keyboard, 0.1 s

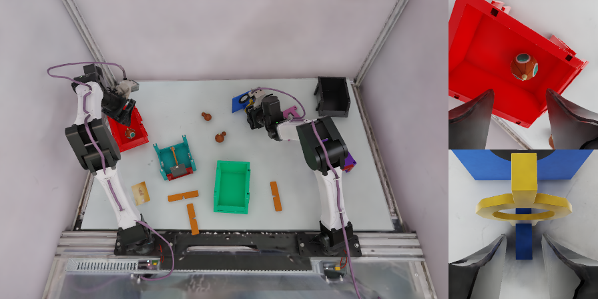R 98 949 702, -41 52 75, 88 -1 48, 39. L -421 857 636, 21 93 31, 82 0 -57, 56. Camera 968, -2 87 50, 100 3 0

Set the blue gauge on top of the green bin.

R> r1
